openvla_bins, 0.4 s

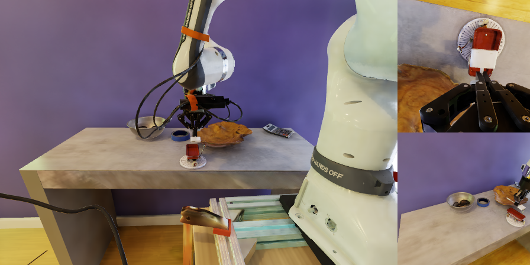R -15 5 730, -2 86 51, -99 7 -15, 4. Camera 387, 0 -93 -37

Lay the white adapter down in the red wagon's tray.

123 136 125 129 132 129 0
